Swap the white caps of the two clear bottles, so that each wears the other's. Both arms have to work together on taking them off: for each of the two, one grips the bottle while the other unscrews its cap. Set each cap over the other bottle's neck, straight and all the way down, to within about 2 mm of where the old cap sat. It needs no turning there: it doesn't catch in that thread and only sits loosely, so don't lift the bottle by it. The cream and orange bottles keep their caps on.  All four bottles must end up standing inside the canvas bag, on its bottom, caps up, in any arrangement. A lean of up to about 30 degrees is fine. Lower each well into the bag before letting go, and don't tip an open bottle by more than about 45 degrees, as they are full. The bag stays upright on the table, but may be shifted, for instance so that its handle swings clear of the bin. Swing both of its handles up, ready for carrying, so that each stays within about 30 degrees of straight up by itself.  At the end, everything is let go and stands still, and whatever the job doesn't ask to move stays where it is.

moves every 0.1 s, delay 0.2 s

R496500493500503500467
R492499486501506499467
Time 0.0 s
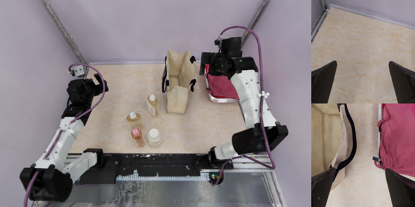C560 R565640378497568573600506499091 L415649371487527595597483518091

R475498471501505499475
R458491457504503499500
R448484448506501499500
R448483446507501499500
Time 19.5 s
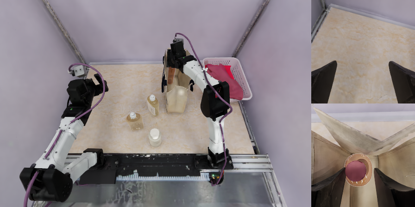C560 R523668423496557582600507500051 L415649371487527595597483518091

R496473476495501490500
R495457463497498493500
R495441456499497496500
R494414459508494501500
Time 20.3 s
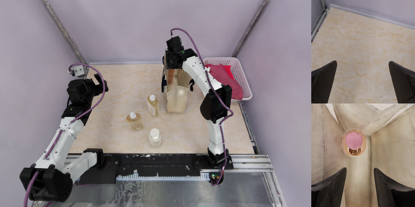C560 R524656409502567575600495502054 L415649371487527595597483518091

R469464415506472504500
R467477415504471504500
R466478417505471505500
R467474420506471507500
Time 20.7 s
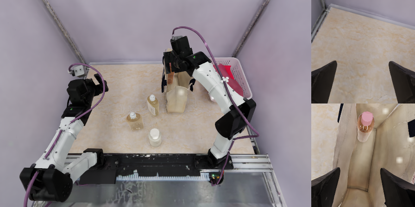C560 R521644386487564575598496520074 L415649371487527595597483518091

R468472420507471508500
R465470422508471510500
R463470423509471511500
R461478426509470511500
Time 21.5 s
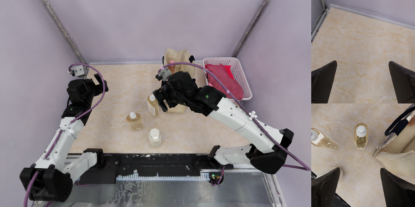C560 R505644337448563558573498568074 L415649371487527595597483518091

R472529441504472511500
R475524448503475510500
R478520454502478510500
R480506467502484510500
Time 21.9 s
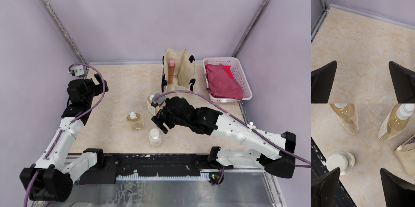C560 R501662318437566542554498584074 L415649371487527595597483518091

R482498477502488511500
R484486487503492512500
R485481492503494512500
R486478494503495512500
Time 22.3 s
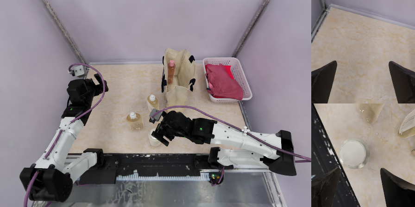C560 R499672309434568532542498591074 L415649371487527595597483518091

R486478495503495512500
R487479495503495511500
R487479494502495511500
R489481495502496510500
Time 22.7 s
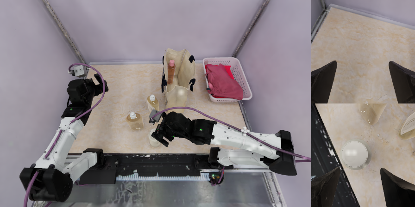C560 R499672308433567532541498591074 L415649371487527595597483518091

R491487497501497507500
R494494499501498504500
R497499500
hold
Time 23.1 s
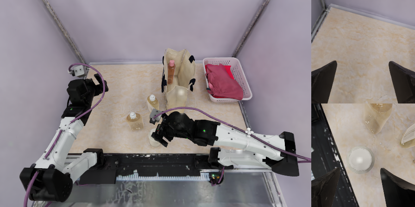C560 R496667307426560530538500593074 L415649371487527595597483518091

R501502500
R502503500
R502503500
R502503500
hold
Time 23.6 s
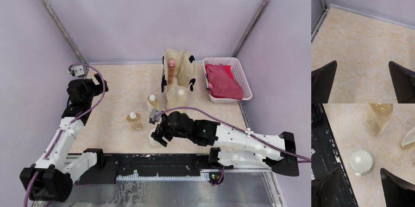C560 R495666307425559530537500593074 L415649371487527595597483518091

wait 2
R492503504501501502500
R483505509502500505500
R482516510501501503500
R484524510500501501500
R490523508
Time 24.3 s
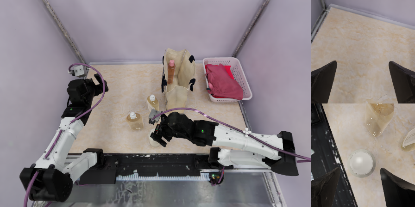C560 R494669307425559530537500593074 L415649371487527595597483518091

R494518506500501501500
R497513504501500501500
R498511504500501501500
R499508503
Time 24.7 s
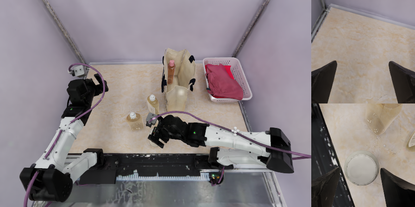C560 R492678308426561529536500593074 L415649371487527595597483518091

R498504503
R497500504
R497498504
R498499504
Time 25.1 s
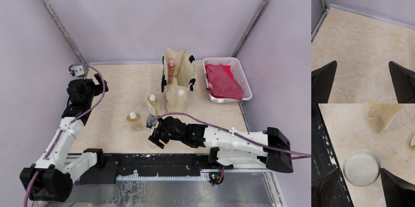C560 R492680308427562529536500593074 L415649371487527595597483518091

R498499504
R499499503
R499500502
hold
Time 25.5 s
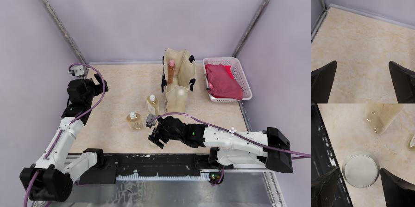C560 R492680308426561529537500593074 L415649371487527595597483518091

hold
hold
hold
hold
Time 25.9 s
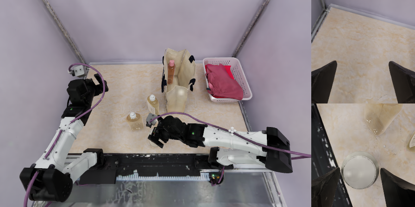C560 R492680309426560530537500593074 L415649371487527595597483518091

R500500500500500500460
R500500500500500500460
R500500500500500500460
R500500500500500499460
R500500500500500499460
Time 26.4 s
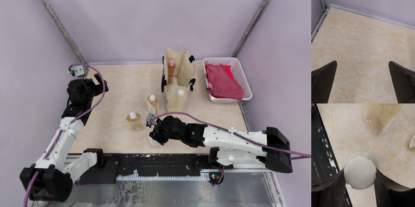C560 R491680309426560530537500593047 L415649371487527595597483518091

R500500500500500499460
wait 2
R510499496498500494490
R518497493496500489490
R522481494495501488490
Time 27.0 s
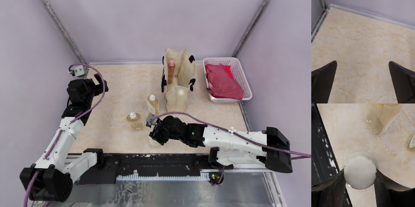C560 R491680309426560530537500593047 L415649371487527595597483518091

R523465496495502488490
R518440503497504493490
R511417512500506500490
R505402519502508505490
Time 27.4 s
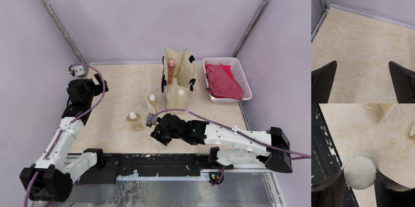C560 R498676307437574525537500593047 L415649371487527595597483518091

R504400521503509506490
R508404524503513506490
R512408528504517505490
R521416532505523504490
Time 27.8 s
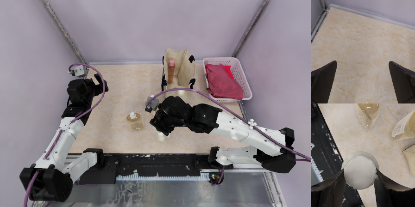C560 R498651312437571530543500590047 L415649371487527595597483518091

R529421534507527503490
R532425535508528504490
R534427535508529504490
R521417547513528514490
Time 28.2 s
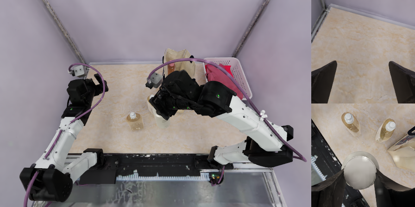C560 R501625322443569545561498580047 L415649371487527595597483518091

R509408558519526522490
R516429567520527520490
R526449571519528516490
R539471571516529511490
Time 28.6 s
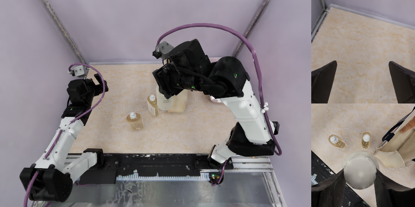C560 R504604338449557564578498563047 L415649371487527595597483518091

R542475573516529509490
R538474574517528510490
R537466573520527511490
R535468574520527510490
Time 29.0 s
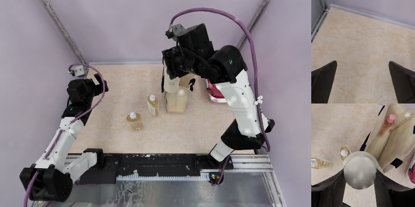C560 R517607358470556577592496540047 L415649371487527595597483518091

R534473574519527508490
R531474568518524507490
R528469561519522507490
R522458546521517509490
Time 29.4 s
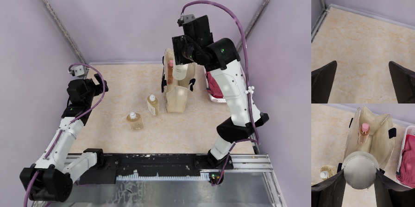C560 R526611376487554583598493520047 L415649371487527595597483518091

R517449533522513510490
R512446519522510510490
R509446510520507509490
R507450506519506508490
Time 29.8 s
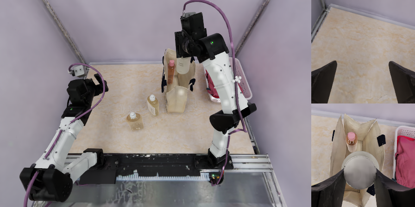C560 R531615389498553585599492508047 L415649371487527595597483518091

R507452505518506507490
R507454504517506507490
R507454505517506507490
R507456505517505507490
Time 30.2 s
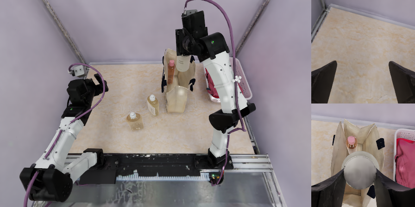C560 R531613390498551586600493506047 L415649371487527595597483518091

R505463505514504506490
R502473503511502505490
R501479499508501504490
R500483498506500503490
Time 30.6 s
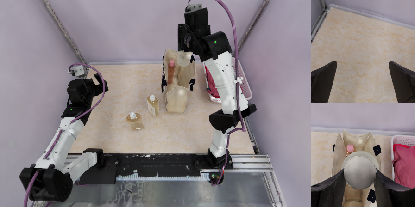C560 R532607392501542591600496501047 L415649371487527595597483518091

R500490498503499502490
hold
R498507502
R496508502497498499490
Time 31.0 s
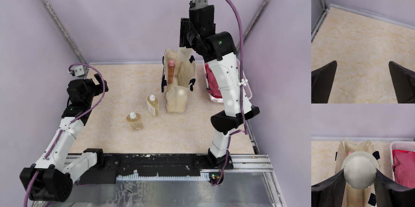C560 R533600391501535594600499500047 L415649371487527595597483518091

R496508502498499499490
R496508502498499499490
R496508502
R498507502
R498506502
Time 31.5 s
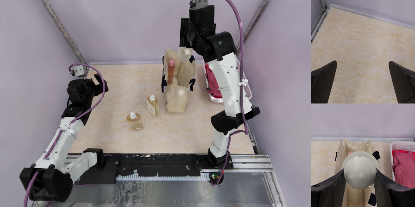C560 R533601391501536593600499500047 L415649371487527595597483518091

R498504501
R498501501
hold
hold
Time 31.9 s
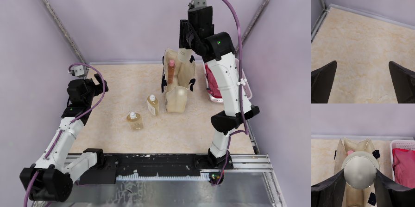C560 R533602392501537593600498500047 L415649371487527595597483518091

hold
R499510504497499500490
R499520507494499500490
R499537513489499500490
R499553518484500500490
R498566521480500499490
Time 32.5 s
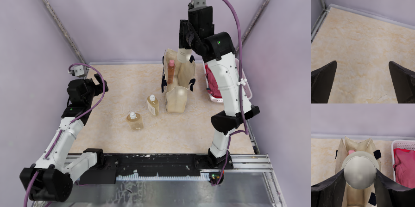C560 R533604392499539592600499501047 L415649371487527595597483518091

R497573520478500499490
R497573513479499499490
R499568506482500499490
R500561501487500499490
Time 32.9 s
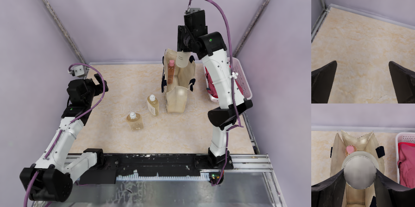C560 R533618399500550587600499501047 L415649371487527595597483518091

R499550501494500501490
R499537500
R501522499504501504490
R501511501508501504490
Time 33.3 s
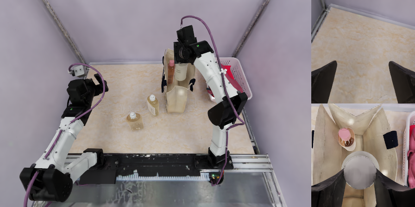C560 R532644401502566576600495502047 L415649371487527595597483518091

R501510503508501504490
R500515504507501503490 L509501492496506502465
R500520503505501502490 L519502484492512505465
R500522503504501502490 L534504470485522509475
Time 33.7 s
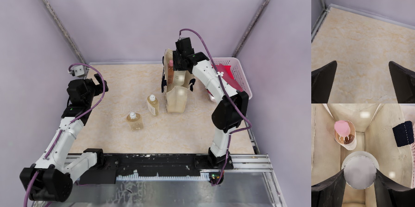C560 R531655402500564577600497502047 L415649371487527595597484518086

R500521503503501502490 L549501459481531512500
R499517505503501502490 L557501452478537514500
R499516508503501502490 L559508446474540516500
R498518511502501501490 L557516442471540517500
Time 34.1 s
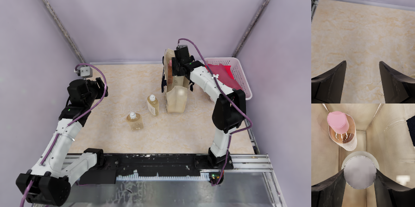C560 R530666403500563577600497502047 L424649364501538593600492502057

R498524512 L555520440470540518500
R499529511 L553522439469540518500
R500532508497501499490 L550521438469539519500
R502530503497501499490 L546520440471537518500
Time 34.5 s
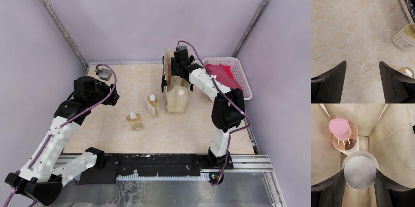C560 R529668406499559581600500502047 L444649351528559576593502464057

R502525501 L541519442473535517500
R502521499 L524522456480524512500
R502519499 L508524470487514508500
R502517499 L498517482493506504500
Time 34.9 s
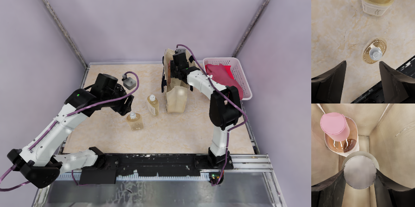C560 R529675408499560580600499502047 L461654336539580545573502432057

R503515499497501499490 L496512488495503502500
R504513499497501499490 L497505491497503501500
R504513499497501499490 L497503492497502500500
R504513499497501499490 L498503492497502500500
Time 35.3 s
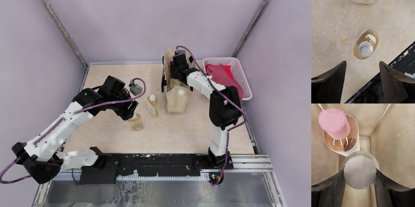C560 R528676408498559581600500502047 L462659332538585537568501427057

R503513499497501499490 L498503492497502500500
R503512499497501499490 L498503492498502501500
R504511498497501499490 L498502494
R504508498498501498490 L498501496
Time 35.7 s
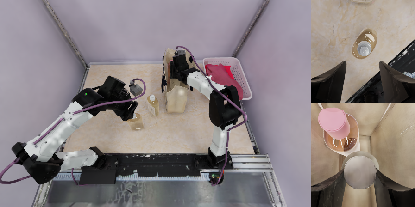C560 R528677408498560580600500502047 L462659331539585535567500426057

R505504497
R505502498
R505502498
R504502498
